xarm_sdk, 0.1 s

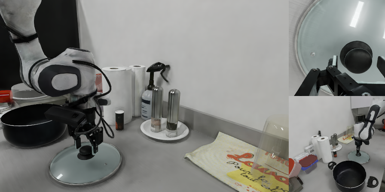R 533 -35 53, 0 0 -100, -31 95 0, 69. Camera 248 -587 441, 68 67 -30, 71 -71 3
arm.set_servo_cartesian([533.2, -34.9, 52.6, -179.9, -0.1, -162.2])
arm.set_gripper_position(674)

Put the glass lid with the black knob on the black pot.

arm.set_servo_cartesian([533.2, -34.9, 52.6, -180.0, -0.1, -162.3])
arm.set_gripper_position(293)
